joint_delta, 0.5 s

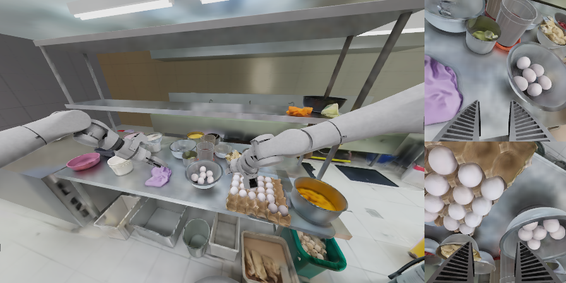R joints 70 -51 -135 -137 -47 -2 55, 547 -89 188, 62 13 -77, -21 98 0, 66. L joints -9 79 49 -94 -93 68 -13, 589 313 199, 42 -44 -79, -33 -89 31, 45. Base. Camera 46 25 631, 89 0 -46, 0 -100 0

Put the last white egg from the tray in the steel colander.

R578302425425418616491502 L500500500500500500500501 B500500500
